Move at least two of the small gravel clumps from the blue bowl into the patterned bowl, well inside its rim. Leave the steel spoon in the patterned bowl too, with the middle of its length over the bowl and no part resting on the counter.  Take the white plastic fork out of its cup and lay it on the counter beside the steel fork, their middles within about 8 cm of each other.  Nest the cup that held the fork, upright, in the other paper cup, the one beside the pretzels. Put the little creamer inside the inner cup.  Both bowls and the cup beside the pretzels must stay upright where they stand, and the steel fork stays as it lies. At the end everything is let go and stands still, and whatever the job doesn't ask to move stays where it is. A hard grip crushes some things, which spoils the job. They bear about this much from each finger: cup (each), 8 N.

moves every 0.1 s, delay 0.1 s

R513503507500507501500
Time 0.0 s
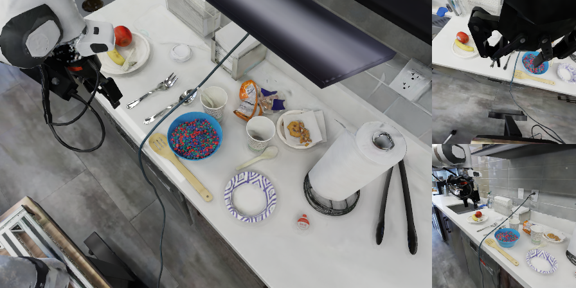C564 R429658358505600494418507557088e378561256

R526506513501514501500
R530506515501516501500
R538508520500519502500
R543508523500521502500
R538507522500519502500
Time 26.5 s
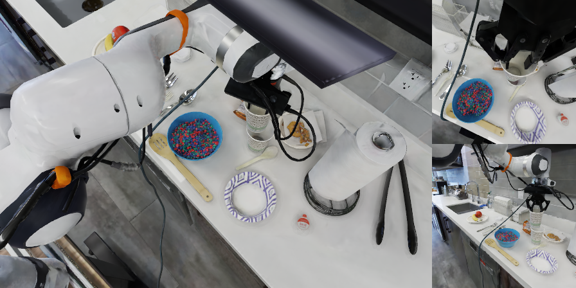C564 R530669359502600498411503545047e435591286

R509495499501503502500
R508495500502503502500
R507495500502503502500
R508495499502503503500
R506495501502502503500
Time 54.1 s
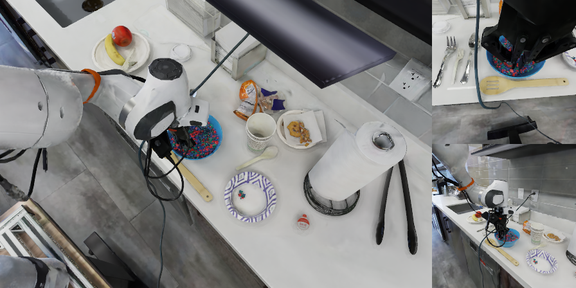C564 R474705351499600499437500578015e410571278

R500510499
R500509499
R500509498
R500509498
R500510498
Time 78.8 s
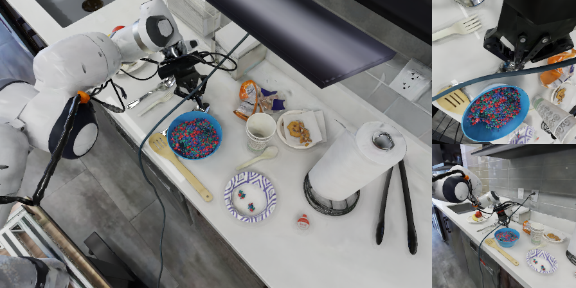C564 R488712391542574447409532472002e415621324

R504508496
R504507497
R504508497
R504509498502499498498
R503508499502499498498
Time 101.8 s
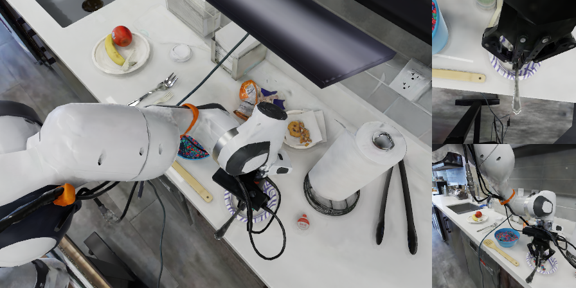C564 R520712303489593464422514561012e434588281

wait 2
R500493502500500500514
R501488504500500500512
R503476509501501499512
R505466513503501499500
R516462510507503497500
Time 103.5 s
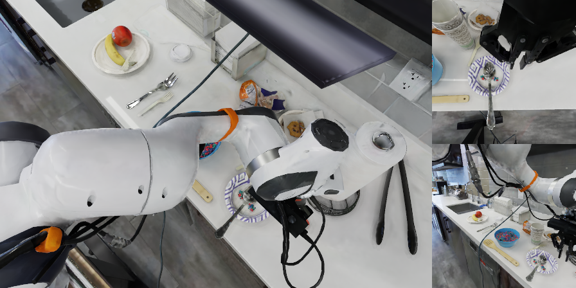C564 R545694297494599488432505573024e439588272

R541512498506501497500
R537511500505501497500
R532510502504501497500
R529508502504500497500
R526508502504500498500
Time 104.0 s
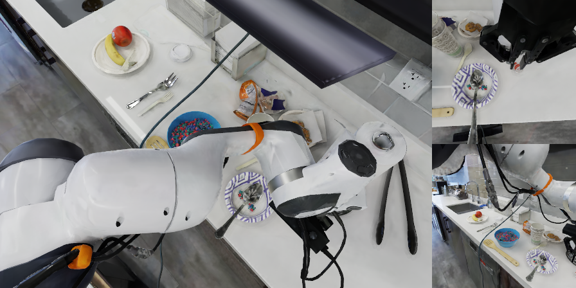C564 R556697293497600494434503575024e446596270

R523507501504500498500
R520507501503500499500
R517507502
R516507502502500499500
R515507503
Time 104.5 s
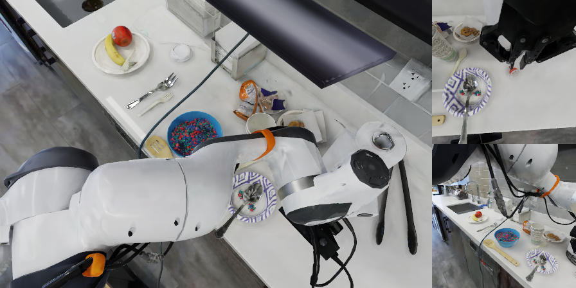C564 R562697292499600497435502576024e449600269

R514506503
R510506503
R508506504
R506506505
R505505505
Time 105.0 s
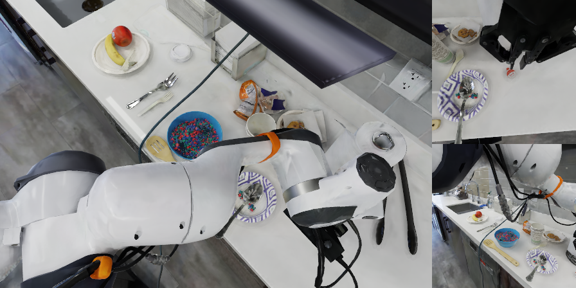C564 R565698291500600498436502577024e450603268

R504505505
R504505504
R503505503
R502504502
R501502501
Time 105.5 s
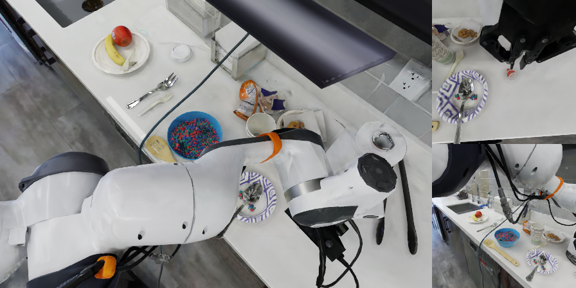C564 R566699292500600499435501576024e451604269

hold
hold
hold
hold
hold
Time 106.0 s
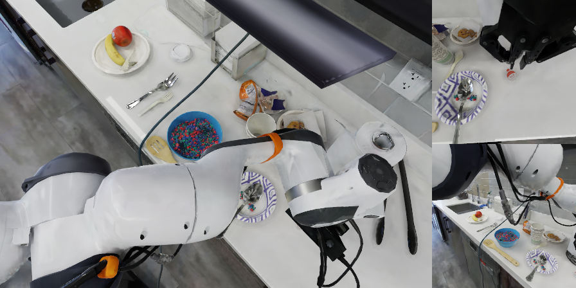C564 R566699292500600499435501576024e452605269

hold
R496508499501500500531
R493518499501500500531
R491526498501500500528
R492529497500500499519
R494524497500500499510
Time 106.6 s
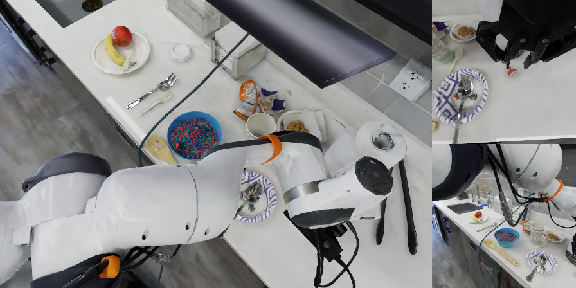C564 R565703292499600499435500576050e452605269

R496520498
R498516499
R499514499
R500511499
R500511499
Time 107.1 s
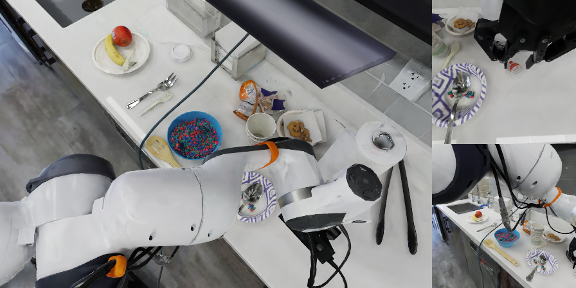C564 R564709292498600499435499576055e452606269

R500511499
R500512500
R500513500
R500511500
R500508500
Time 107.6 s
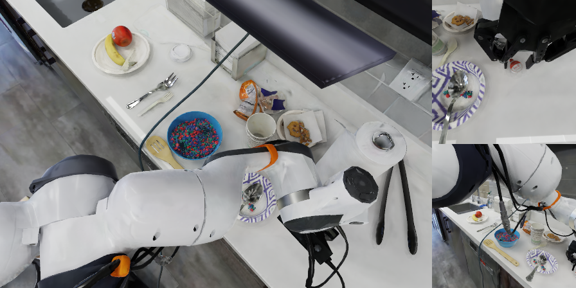C564 R563712292498600499435499576055e453607269

R500505500
R501503500
R501503500
R499502500
R498502500
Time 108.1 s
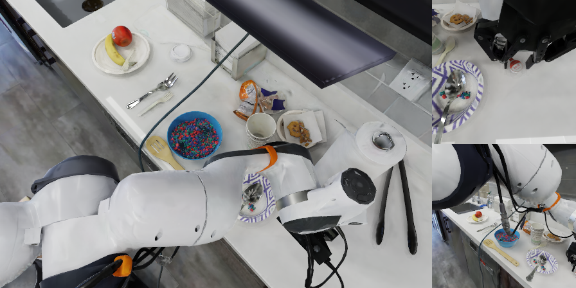C564 R564714292499600499435500576055e453608269

R498500500
R498498499
R499497499
R499496499
R498497499
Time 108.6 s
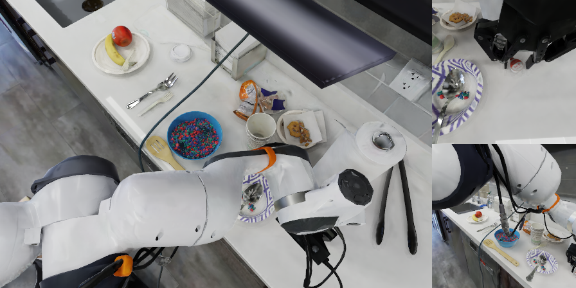C564 R564715292500600499435500576055e453608269

R498497499
R498498499
hold
hold
hold
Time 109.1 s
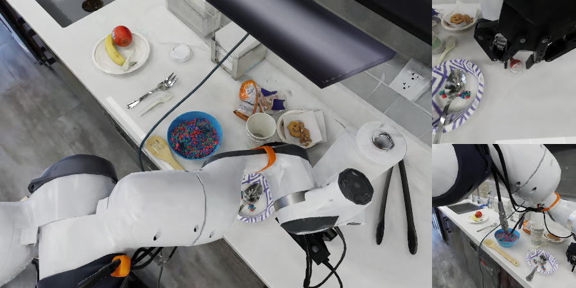C564 R564714292500600499435500576055e453607269

hold
hold
R501501500500500500460
R501500500500500500460
R501500500500500500460
R501500500500500500460
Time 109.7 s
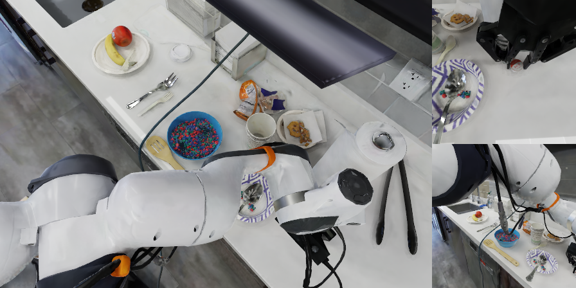C564 R563714292500600499435500576037e452607269

R501501500500500500467
R501501500500500500474
R501501500500500500474
R501501500500500500474
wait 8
R500485500
R500469500
R496455505
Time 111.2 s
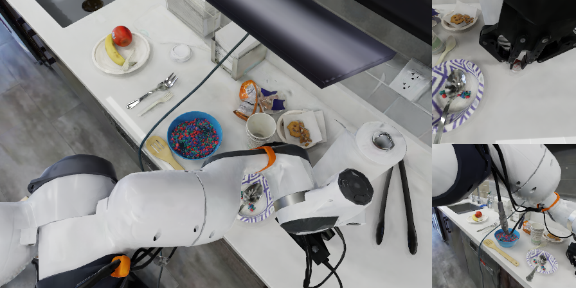C564 R564713292500600500435500576026e452606269

R491444510
R481442524
R473445536
R466450545
R460455549498502501490
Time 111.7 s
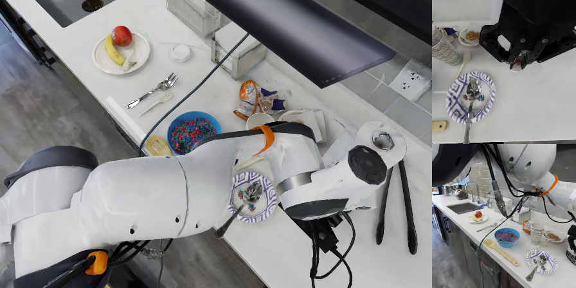C564 R562696299501600501433499575026e448599270

R458457548498503501490
R458457545497503501490
R463465540497503501490
R467474537497504500490
R472483533497504500490
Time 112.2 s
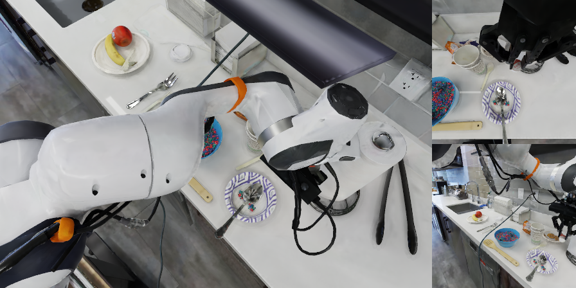C564 R551681320500600502433498574026e440591275

R475492533497504500490
R477496535497503500490
R479498536497503500490
R480498539497503500490
R481498540497504500490
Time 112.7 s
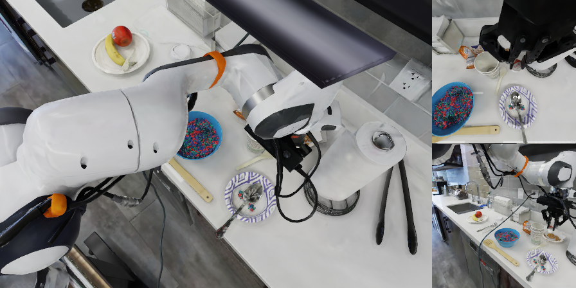C564 R543678335500600502433498574026e437590280

R485498539497504500490
R491498529498504499490
R495499524498504499490
R497500520498504499490
R498501519497503499490
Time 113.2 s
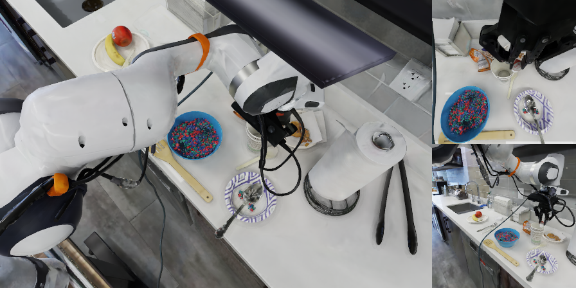C564 R536677348499600502433498574026e435591284

R498501518497503499490
R499501516497503499490
R500500514498503500490
R500500512498503500490
R501500511498504499490
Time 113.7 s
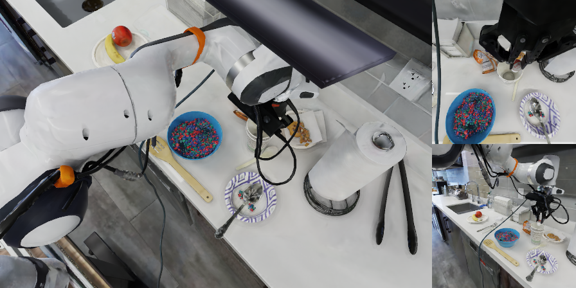C564 R535678354499600502433498574026e436592287

R500500511498504499490
R499500511498504499490
R500500508497503499490
R501500505497503499490
R502500503497503499490
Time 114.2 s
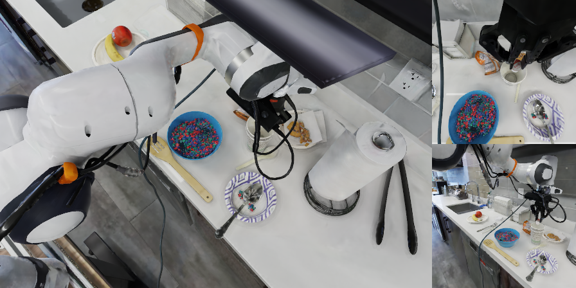C564 R534678357499600502433498574026e436593288

R502500502498503499490
R502500502498503500490
R502500502498503500490
R502500502498503499490
R502501502
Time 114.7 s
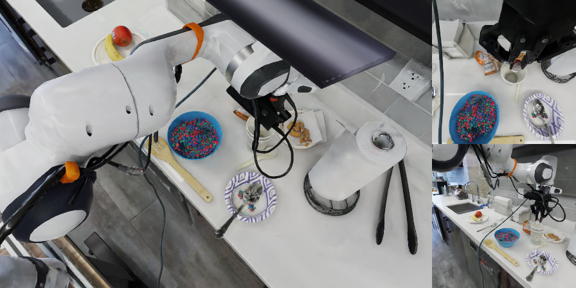C564 R534677357499600501434499575026e436594288

hold
hold
R501500498
R501499497
R500499498
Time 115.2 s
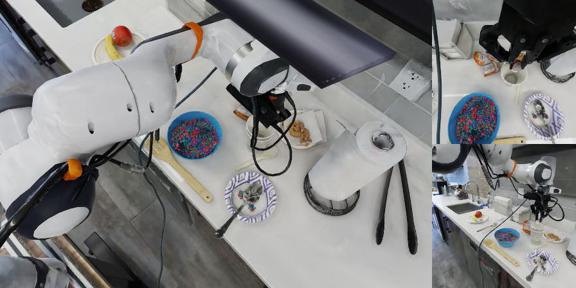C564 R535678358500600500435500576026e436595289

hold
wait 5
R498512499
R498524499
R498524499
R499529500
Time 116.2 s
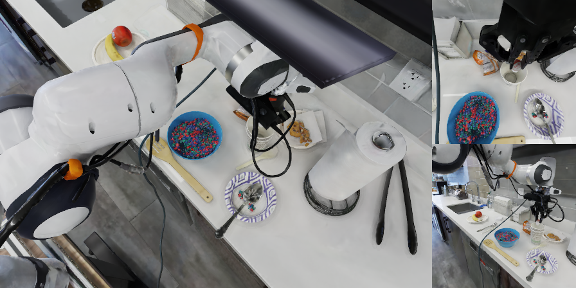C564 R534680357499600499435500576026e436595289

R500529501
R501526501
R501524501
R501521501
R501518501
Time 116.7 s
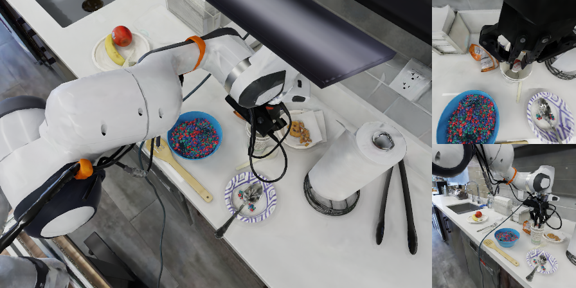C564 R534689357499600499435500576026e437597290

R501515501
R501513501
R502513501
R502513501
R502514501
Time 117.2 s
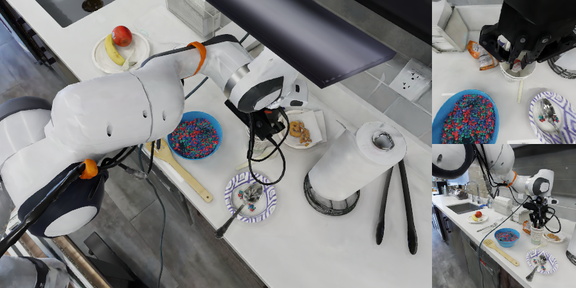C564 R533693357499600499435500576026e438598290

R502512501
R501509501
R501507501
R501505501
R501504501
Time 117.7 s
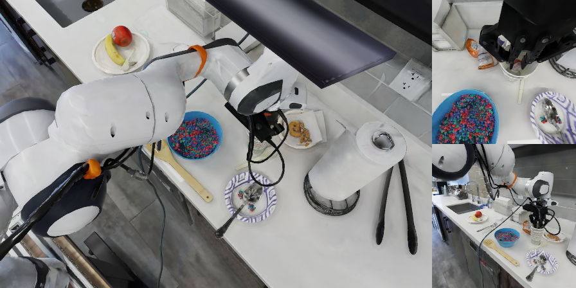C564 R533695357499600499435500576026e438599290

R501504501
R501504500
R500502500
hold
hold
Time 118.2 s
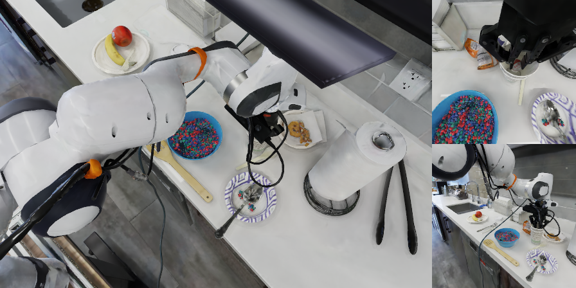C564 R534696357500600500435500576026e438599290

hold
R499498499
R499498499
R499498499
R499498499
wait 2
R499498499500500500514
R499497499500500500508
R499487500500500501508
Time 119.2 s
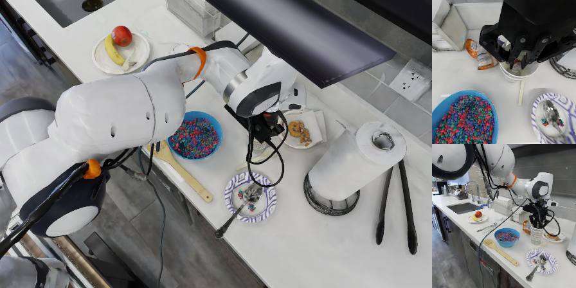C564 R534696357500600500435500576029e438598290

R499478500
R499466499
R499457499
R494453493
R490452488
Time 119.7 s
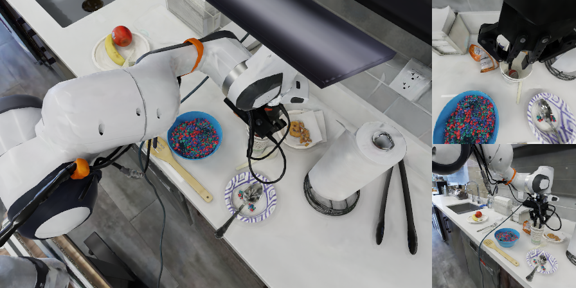C564 R534687357501600500435501576034e436594289

R482453478
R474455470
R476470474
R481483481
R487495490
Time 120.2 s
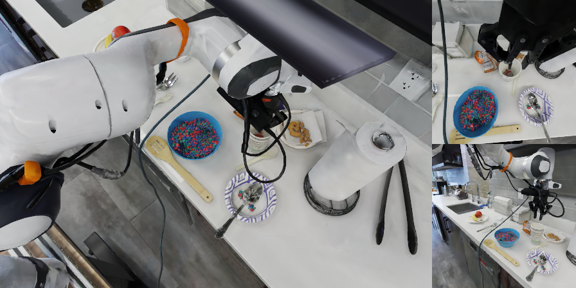C564 R529670350502600499436502577034e430585284

R492503496
R496505499
R499503501
R501499502
R501498503
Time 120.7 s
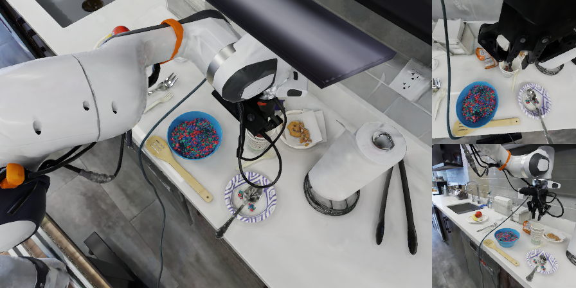C564 R526670348500600499435501576034e427582282

R501498504
R501498504
R501498503
R502498502
R502498501
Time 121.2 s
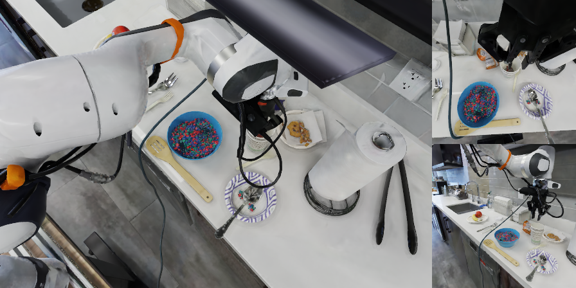C564 R526670349499600500435500576034e428582282

R502499500
hold
hold
hold
R501502501
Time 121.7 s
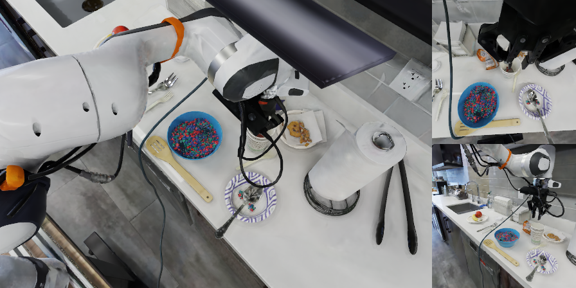C564 R527669348500600500435500576034e428582282

R501502501
R501502501
R501502501
hold
hold
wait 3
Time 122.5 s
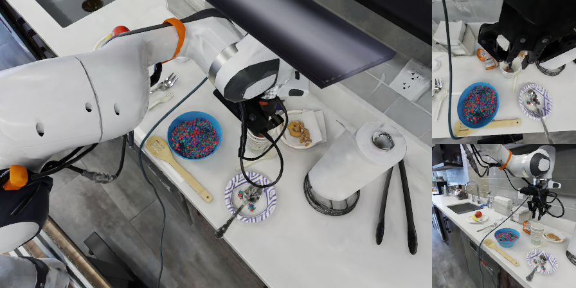C564 R527670349499600500435500576034e428583282

hold
hold
hold
hold
hold
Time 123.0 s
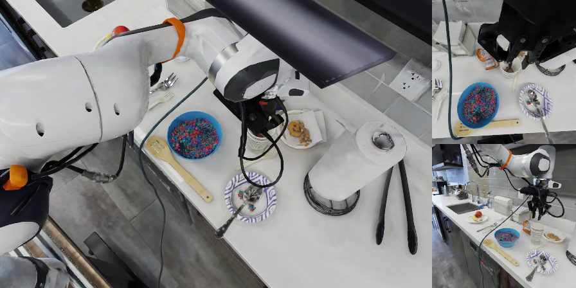C564 R527670349499600500435500576034e428583282

hold
hold
hold
hold
hold
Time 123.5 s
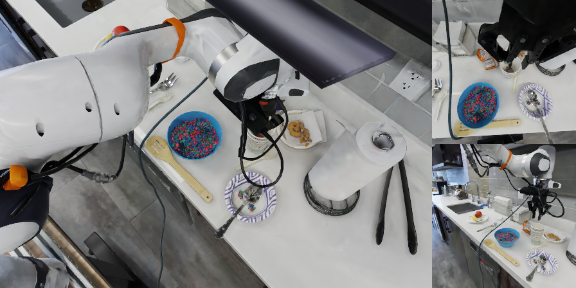C564 R527670349499600500435500576034e428583282

done
